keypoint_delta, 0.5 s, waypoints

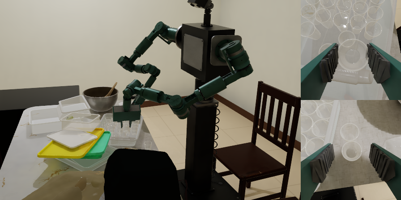R -123 805 2040, -56 83 -5, -9 0 100, 55. L -142 786 1734, -9 84 54, 99 0 16, 41. Camera 888, 0 34 94, 100 0 0

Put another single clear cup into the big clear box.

R500505501501501496500501505 L500505502495499499504500501
